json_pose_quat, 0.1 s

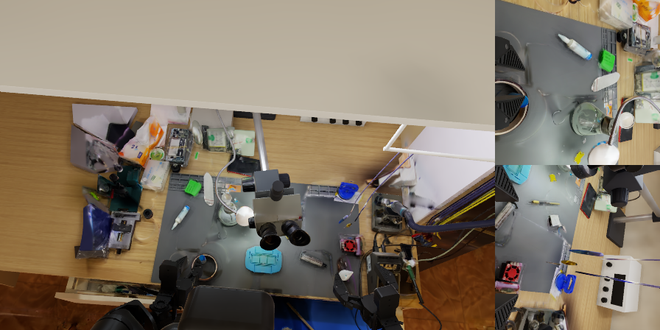R 273 -333 186, 79 24 -56, 30 -96 1, 108. L 265 145 70, 68 -8 -73, -7 -100 4, 31. Camera 47 -31 1275, 43 2 -90, 9 -100 2
{"right": {"position": [0.273, -0.333, 0.186], "rotation": [0.067, -0.874, -0.134, -0.463], "gripper": 0.108}, "left": {"position": [0.265, 0.145, 0.070], "rotation": [0.030, 0.929, -0.027, 0.368], "gripper": 0.031}}

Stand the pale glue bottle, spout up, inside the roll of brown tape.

{"left": {"position": [0.300, 0.193, 0.074], "rotation": [0.052, 0.921, -0.085, 0.377], "gripper": 0.040}}
